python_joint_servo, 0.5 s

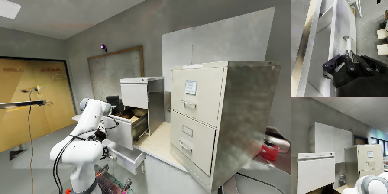R joints 29 51 29 -123 -83 107 46, 344 275 -80, 52 -56 -65, -78 0 -63, 12. Camera -176 -552 734, 81 54 -23, 54 -84 -5
arm.servo_j([0.505, 0.890, 0.501, -2.148, -1.451, 1.870, 0.809])
arm.gripper.move(0.012)

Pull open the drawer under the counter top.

arm.servo_j([0.491, 0.878, 0.559, -2.217, -1.381, 1.907, 0.809])
arm.gripper.move(0.000)
